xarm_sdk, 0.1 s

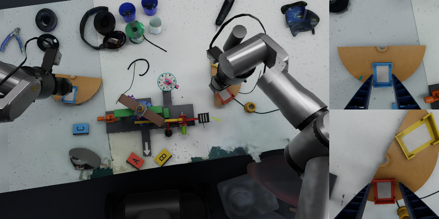R 440 -291 48, 0 -1 -100, 46 -89 0, 59. L 488 271 76, 24 -3 -97, -20 -98 -2, 37. Camera 241 -57 859, 17 -2 -99, -11 -99 0
right.set_servo_cartesian([440.3, -290.8, 48.1, 179.8, 0.3, 27.1])
right.set_gripper_position(494)
left.set_servo_cartesian([487.8, 271.1, 75.5, -178.8, -13.8, -12.0])
left.set_gripper_position(310)

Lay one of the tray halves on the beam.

right.set_servo_cartesian([438.5, -289.9, 41.2, 179.8, 0.5, 27.2])
right.set_gripper_position(495)
left.set_servo_cartesian([487.9, 271.2, 75.7, -178.8, -13.7, -12.0])
left.set_gripper_position(306)
